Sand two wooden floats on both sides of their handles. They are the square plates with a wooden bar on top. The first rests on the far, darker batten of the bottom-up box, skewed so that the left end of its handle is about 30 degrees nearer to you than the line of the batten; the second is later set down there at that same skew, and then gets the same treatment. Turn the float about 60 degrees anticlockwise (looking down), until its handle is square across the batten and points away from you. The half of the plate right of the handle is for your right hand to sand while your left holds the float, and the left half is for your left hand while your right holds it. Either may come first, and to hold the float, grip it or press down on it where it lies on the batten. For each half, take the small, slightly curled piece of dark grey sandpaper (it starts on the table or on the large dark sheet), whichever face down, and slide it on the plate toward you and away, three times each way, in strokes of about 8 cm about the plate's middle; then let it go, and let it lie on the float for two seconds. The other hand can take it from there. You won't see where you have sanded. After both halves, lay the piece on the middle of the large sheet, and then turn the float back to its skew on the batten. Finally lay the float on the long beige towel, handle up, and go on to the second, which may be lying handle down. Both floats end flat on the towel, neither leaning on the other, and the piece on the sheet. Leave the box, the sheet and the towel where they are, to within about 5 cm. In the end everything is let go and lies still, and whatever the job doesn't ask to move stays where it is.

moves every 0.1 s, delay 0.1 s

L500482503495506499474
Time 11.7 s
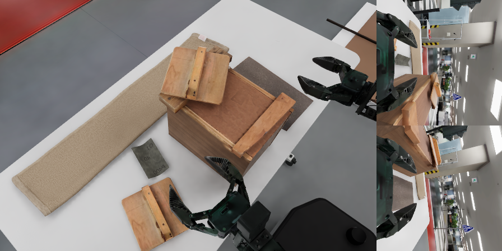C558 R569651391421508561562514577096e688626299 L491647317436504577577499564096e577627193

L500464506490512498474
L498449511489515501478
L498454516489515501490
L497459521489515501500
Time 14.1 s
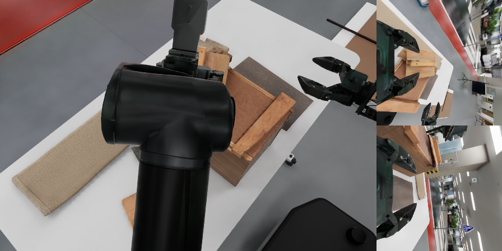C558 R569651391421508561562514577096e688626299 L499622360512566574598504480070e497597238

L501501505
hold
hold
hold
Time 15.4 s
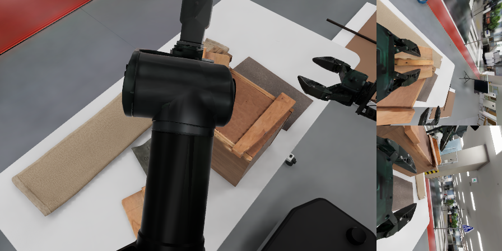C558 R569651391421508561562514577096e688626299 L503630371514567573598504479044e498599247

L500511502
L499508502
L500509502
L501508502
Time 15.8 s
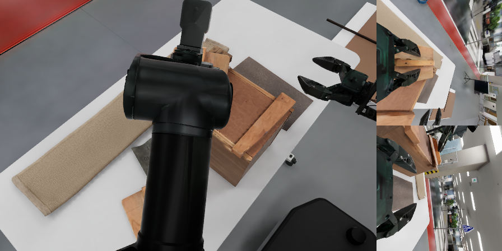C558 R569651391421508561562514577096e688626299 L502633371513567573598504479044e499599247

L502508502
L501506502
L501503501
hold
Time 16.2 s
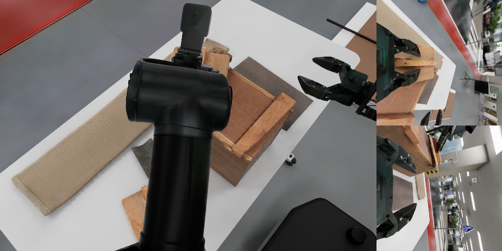C558 R569651391421508561562514577096e688626299 L502636372513567573598504479044e499600247

hold
hold
L501500500500500500460
L500500500500500500460
L500500500500500500465
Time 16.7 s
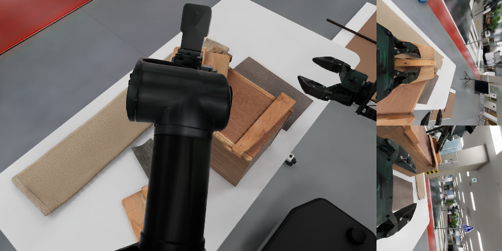C558 R569651391421508561562514577096e688626299 L502636372513567573598504479019e499600247

L500500500500500500482
L500500500500500500482
L500500500500500500482
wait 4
L499498500500493499490
L499496500500485499490
L501497500501483499490
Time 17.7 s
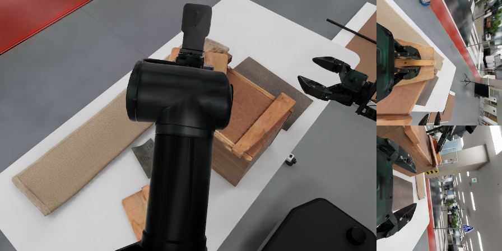C558 R569651391421508561562514577096e688626299 L502636372505568573599504490019e501604249

L502497501502483498490
L501497501502483498490
L502497501502483498490e513516510
L501498501501482498490e509510506
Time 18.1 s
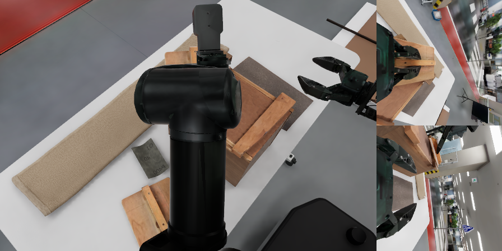C558 R569651391421508561562514577096e688626299 L502634372488566574599502515019e509614255

L497501499500482498490
L502502501501483498490
L501500501501483498490
L503500501501483498490e511509508
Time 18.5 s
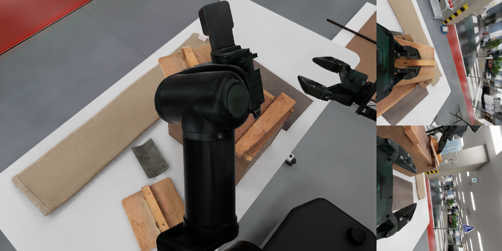C558 R569651391421508561562514577096e688626299 L501635372469566568591501540019e514619259

L501499501501483498490e508506506
L503501499500483499490
L504500500501483499490
L505501501501484498490
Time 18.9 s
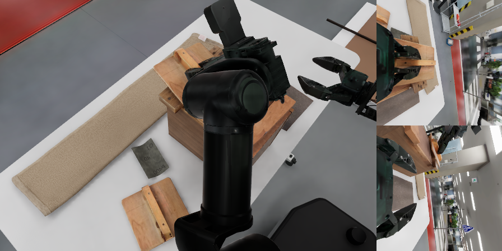C558 R569651391421508561562514577096e688626299 L500635372453566558577499563019e516620262

L503502501501483498490e459457495
L502503501500491500490e453454491
L494506496498496503490e467466491
L496504498498500503490
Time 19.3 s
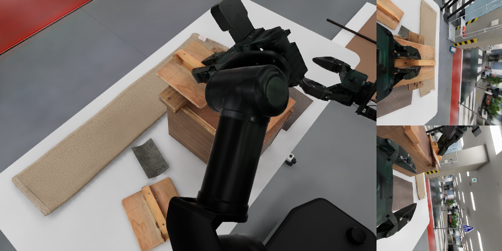C558 R569651391421508561562514577096e688626299 L500636372446567552567497574019e511614262

hold
hold
hold
hold
R495491504501493496460 L501500500500500500540
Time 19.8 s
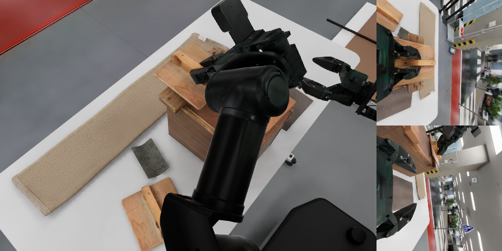C558 R569651391421508561562514577096e689625302 L500636372446566552568498574019e509611262

R489481508503486492460 L501499500500500500540
R486470513506483492460e524495559 L500488500500500500540
R485472512505483492460e519494562 L499476500500500500540
R486478510505485492474 L489472488501500502530
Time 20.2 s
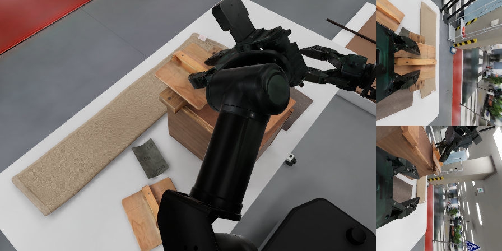C558 R564644393411517543544506590053e694624317 L501633372448568551568497574063e506608260

R487480509504488494485 L483477477501502502520
R487484507503489494493 L481484471500503501509e481477466
R487484508504490494500 L478487472500504501500e482475462
R487485507504489494500 L475493471499505501500
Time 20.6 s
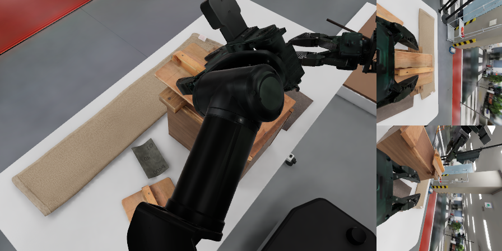C558 R559639396407524528529499596038e695623334 L494627362449568553571498570084e499598250

R487485506503489495500 L475499471499506500500
R492490507503494497500 L482497481500503501500
R492492506502494496500 L483496481500503501500
R489494503502491495500 L482499477499506500500
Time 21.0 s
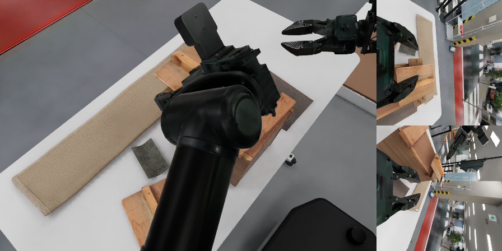C558 R555636396406530517517495598038e692621348 L488628353454569556576498565084e496592236

R486488506503489495500 L472498471499505500500
R490493505502493496500 L481497480
R489492506502493496500 L481499480499503501500
R486494502502490494500 L480503477499506500500
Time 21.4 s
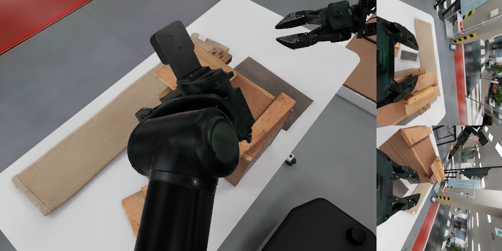C558 R550632397407535506503492600038e688617360 L480629344459571558581499559084e496587224

R485491505503489494500 L473503473499505501500
R482491503503487493500 L475510476499504501500
R480492504503486492500 L480519479498505500500
R485492504503490495500 L486517484498503500500
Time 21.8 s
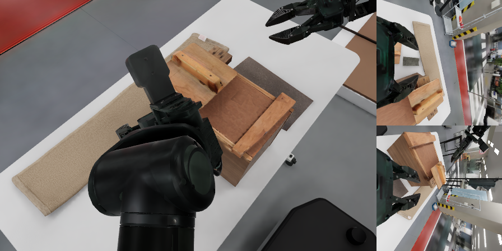C558 R544629398411545490484489598038e680611373 L472634334464571560586500552084e498584215

R486494503503492495500 L491521491
R483497499502489493500 L497530496
R483493502503489494500 L499534495
R484494502502491495500 L501534498
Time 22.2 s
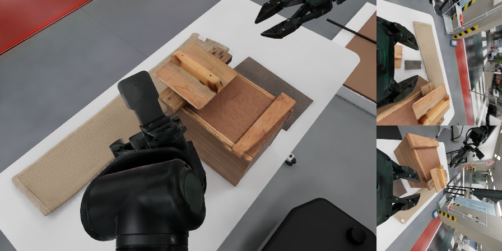C558 R538627398417552480469487594038e670606383 L469644332464572560586500551084e499586213

R484497499502490495500 L501535502
R483497498502490495500 L505538503
R488497499502493496500 L504527502
R488497498502493496500 L504527502
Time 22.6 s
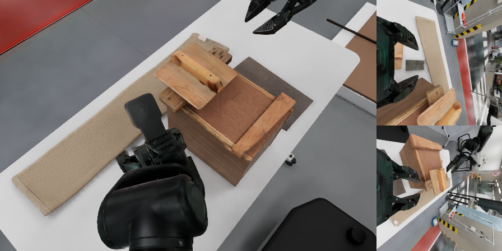C558 R532626397424558471456487589038e659602388 L470657332464572559586500551084e500590214

R487499497502491495500 L502530504
R483498495502490495500 L504539503
R488498497501493496500 L504527502
R488498496501493496500 L503526502
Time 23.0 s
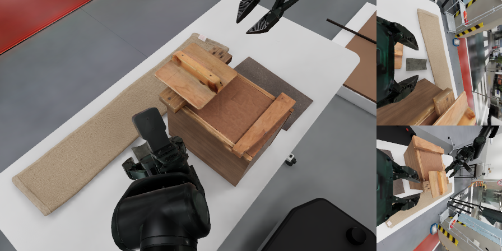C558 R528626395432564463445489583038e649599391 L471669333464572559586500551084e501596216

R488500496502493496500 L501526504e506518505
R487499494502493497500 L504529502e507518505
R491500496501494497500 L503522502
R492500497501495497500 L500515502
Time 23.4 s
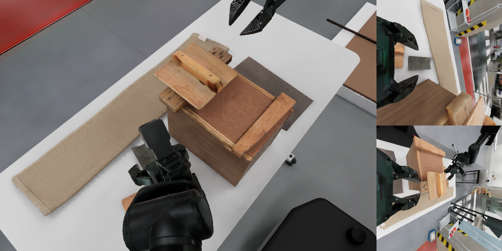C558 R524626393440568458437491577038e642597392 L471679335464572559586500551084e503601217

R495500499500497498500 L500509501
R494500497501496498500 L500503501
R493501496501495497500 L500499502
R492500494501495497500 L500498502
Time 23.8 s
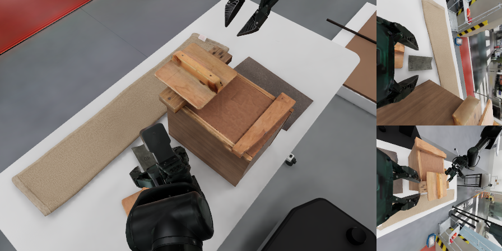C558 R522627392445571456432492573038e636595393 L471682335464572559586500552084e503602218

R493501496501496498500 L499498501
R494501497501496498500 L499498501
R494501496501495497500 L500498501
R493500496501495498500
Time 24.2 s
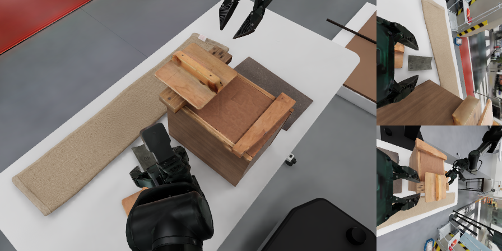C558 R520627390450573453427494568038e631594393 L471682335464572559586500552084e503602218

R495500498
hold
hold
hold
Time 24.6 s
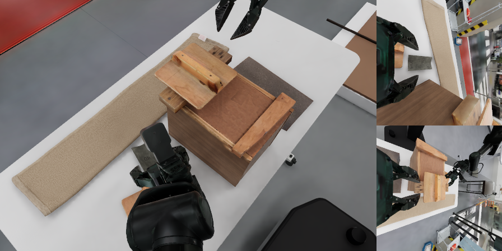C558 R518627390452573452425494566038e628593392 L472682335464572559586500551084e503603219

hold
L497511505
L495521508
L496526507
L497523504
L498516503
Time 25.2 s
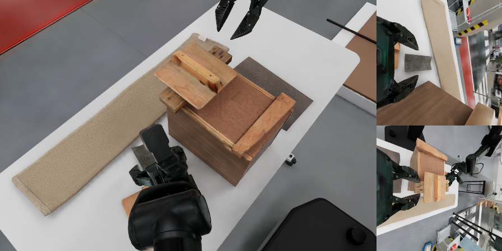C558 R518627390452574452425494566038e628593392 L469689338464571560586501551084e504606222

L499513501
L500512500
L500512500
L501511500
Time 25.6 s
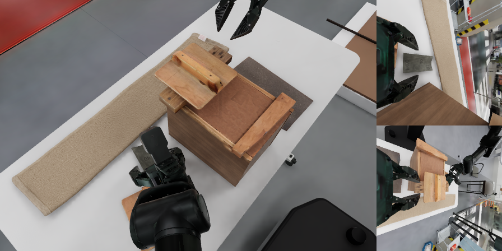C558 R518627390452574452425494566038e628593392 L469692339464571560586501552084e505608225

L500510500
L500510500
L500510500
L501507499
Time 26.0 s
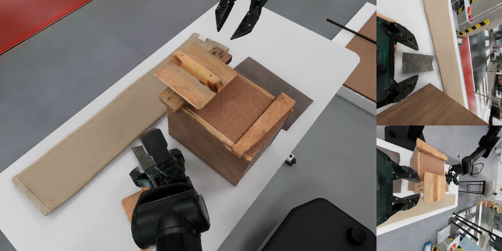C558 R518627390452574452425494566038e628593392 L468695340464571560586500552084e505609226

L501504498
L501502499
L501502499
L501502499
L501502499
hold
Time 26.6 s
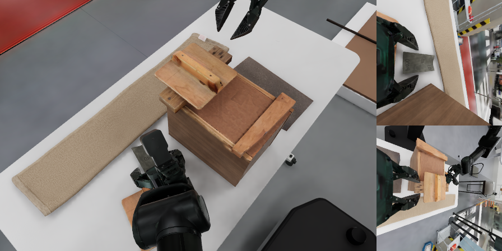C558 R518627390452574452425494566038e628593392 L469696340464572560586500552084e505610226

hold
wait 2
L500500500500500500470
L500500500500500500470
L500500500500500500475
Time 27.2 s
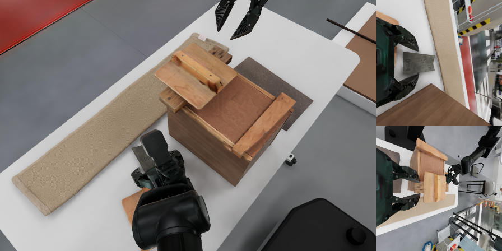C558 R518627390452574452425494566038e628593392 L469696339464572559586500552064e505609226

L500500500500500500489
L500500500500500500491
L500500500500500500491
L500500500500500500491
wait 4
L498485498
L497470497
L494459499
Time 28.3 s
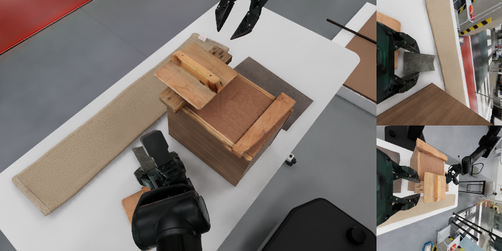C558 R518627390452574452425494566038e628593392 L469693338465573559586500552064e505608224

L495467502
L496474502501508501490
L497476501501516501490
L493472499501518502490
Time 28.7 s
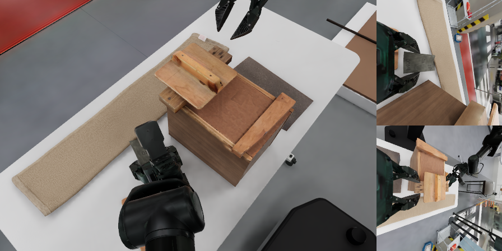C558 R518627390452574452425494566038e628593392 L468682338472572563591500541064e502601221

L495472498501518502490
L495471499501518502490
L494472499501518502490
L494472499501518502490
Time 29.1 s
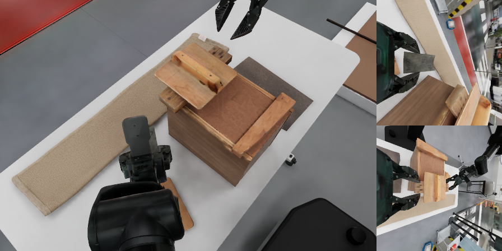C558 R518627390452574452425494566038e628593392 L468671338490571570599500514064e500594218

L493472498501517502490
L493472498501517502490
L493472499501518502490
L493472499501518502490
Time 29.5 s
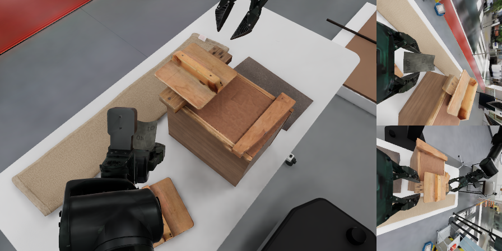C558 R518627390452574452425494566038e628593392 L467661336508570571599502487064e498589218

L493472499501517501490
L494473500501517501490
L493473500501517502490e496499514
L494473500501518502490e496500517
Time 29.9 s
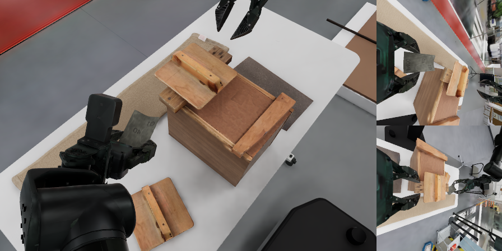C558 R518627390452574452425494566038e628593392 L466651335526571566592503461064e496586222

L494471502502518501490
L494472503502517501490
L494473504502517502490
L499471510501512502490
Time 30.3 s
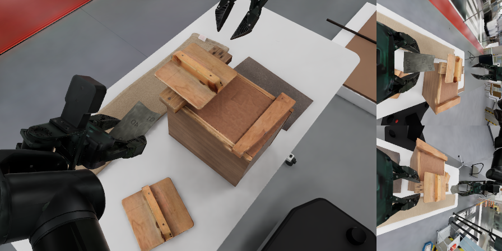C558 R518627390452574452425494566038e628593392 L466641334542570558578504437064e495585230

L503467516501506501490
L505473514501504501490
R495502494 L508481519
R490505487 L512484526499500501490
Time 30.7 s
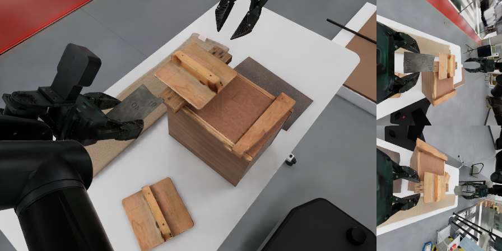C558 R518627389452574452425494566038e628593392 L468632340545570555574504433064e493583238

R490505486 L515485526
R490506485 L516493527499501503490
R487507484 L516503529497500504490
R491506487 L515503523497501503490
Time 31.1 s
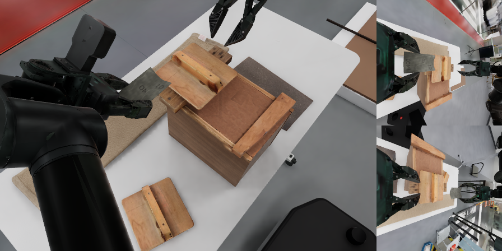C558 R513629383452574452425494566038e625594391 L473630351543573553575504434064e493581244

R493505488 L513502520498501503490
R492505490 L509504519498500503490
R491505488 L513504520498501503490e503504518
R494505491500501499500 L509503516e503504514
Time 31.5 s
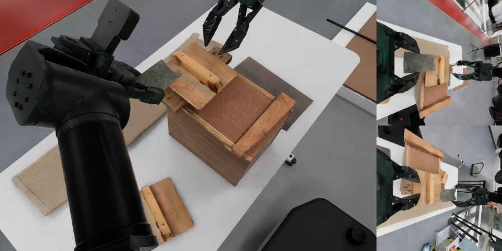C558 R510631379452573452425494566038e622596390 L477632358540577550574505433064e494581250

R497508495 L508504511
R498510497 L505507507
R499511498 L503508505
R499510499 L503506504
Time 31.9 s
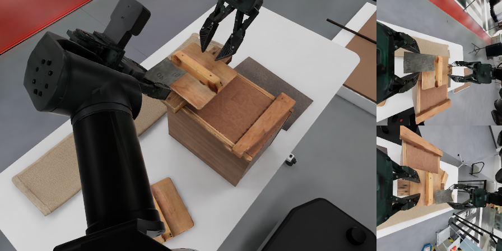C558 R509634378452574453426494567038e621597389 L480634361540577550574505433064e494583253

R499509499 L503506504
R499509499 L503506504
R498509499 L503506504
R499507500 L502505503
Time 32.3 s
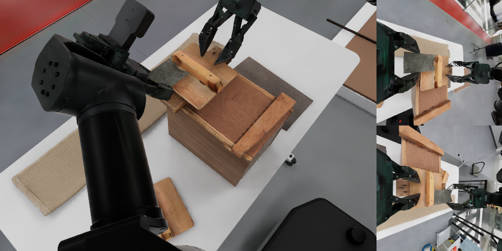C558 R508637377452574453426494567038e621598388 L481636362540577550574505433064e495584254

R500504500 L501504502
R500503500 L501503501
R500503500 L500502500
R500503500
R501502500
R501502500
R500502500
R500502500
R501502500
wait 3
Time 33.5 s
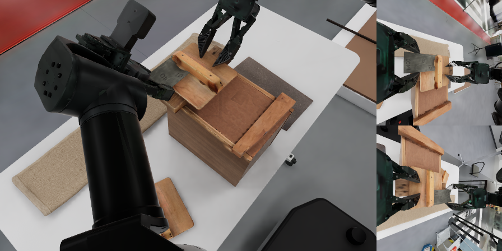C558 R508637377452574453426494567038e621598388 L481637363540577550574505433064e495584253

hold
R501503500 L503499498498501501490
R501503500 L506498495497502502490
R501503500 L516499486497502503490
R501503500 L524499478498501503490
R501503500 L518499483
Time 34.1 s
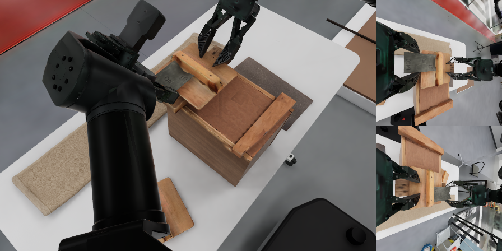C558 R508637377452574453426494567038e621598388 L486638358537580547573506432064e494583250

R501503500 L520499483499501500490
R501503500 L524499479498500501490
R501503500 L519498484
R501503500 L513497491
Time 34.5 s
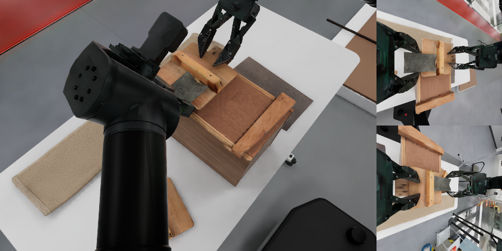C558 R508637377452574453426494567038e621598388 L494639351536582544573505431064e493583242

R501503500 L509497492500500501490
R501503500 L502496498499500501490
R501503500 L495496506498500501490
R501503500 L483495517
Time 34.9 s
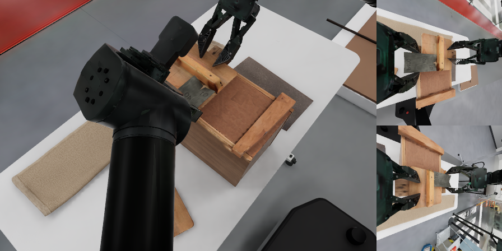C558 R508637377452574453426494567038e621598388 L495639350535583543573505431064e493583242

R501503500 L475495523499499502490
R501503500 L481495516
R501503500 L482495517
R501503500 L476495521499500500490
